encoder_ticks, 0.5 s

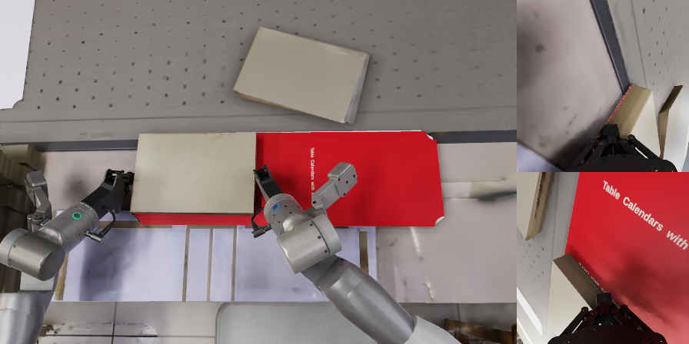R joints 7 5 -47 -100 97 -20 -57, 418 65 24, 62 33 -72, -64 -32 -70, 0. L joints 20 33 -13 -106 -125 24 41, 420 316 20, 70 -29 -66, 61 -24 76, 0. Camera 154 -3 864, 31 8 -95, 2 -100 -8
2132,2106,1514,907,3153,1822,1396,0,2278,2418,1904,840,621,2316,2516,0

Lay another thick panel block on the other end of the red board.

2141,2144,1512,883,3170,1812,1385,0,2279,2434,1883,854,604,2329,2519,0
